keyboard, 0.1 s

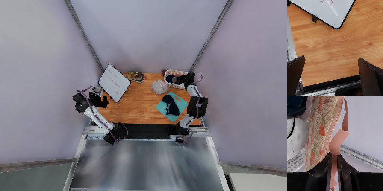R 412 742 687, -13 46 88, -13 -89 44, 10. L -346 687 363, 20 62 76, 96 1 -27, 84. Camera 967, -1 86 52, 100 1 0

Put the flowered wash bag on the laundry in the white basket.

R> a1 f7 s7 k2 j1 x10
